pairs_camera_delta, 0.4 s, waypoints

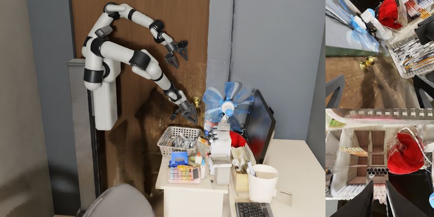R 182 71 1867, 57 80 17, 21 -34 91, 15. L 108 -259 1923, 56 80 21, -60 57 -56, 89. Camera 909, 0 -94 -34

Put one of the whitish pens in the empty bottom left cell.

R: position x=-37 y=+23 z=+0 rotation rx=-8.7 ry=-21.0 rz=+0.2 | L: position x=+0 y=+0 z=+0
